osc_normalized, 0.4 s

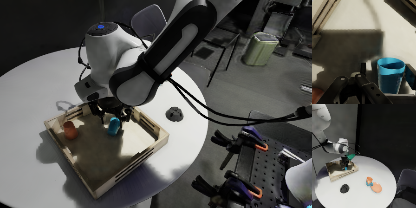R 628 103 26, 3 -6 -100, -94 -34 -1, 58. Camera 323 442 542, 30 -67 -68, -87 -48 10

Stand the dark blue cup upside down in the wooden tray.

[-0.030, 0.081, -0.004, -0.422, -0.156, 0.020, -0.38]
